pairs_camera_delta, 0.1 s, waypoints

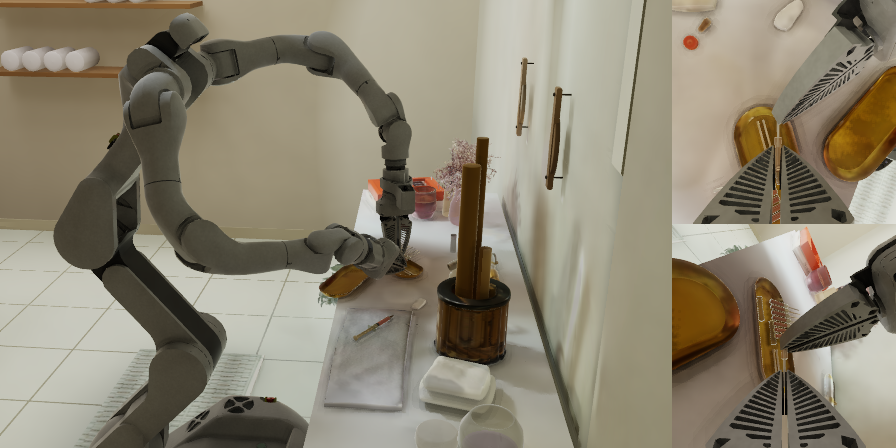R 172 109 2020, 49 20 85, 55 -83 -13, 2. L 165 85 2070, 3 97 25, -96 10 -26, 7. Camera 836, 0 -94 -34

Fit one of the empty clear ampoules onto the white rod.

R: position x=-2 y=-1 z=+1 rotation rx=+0.4 ry=-0.2 rz=+0.2 grip=-2 | L: position x=-1 y=+0 z=-1 rotation rx=+0.0 ry=-0.7 rz=+0.0 grip=+13
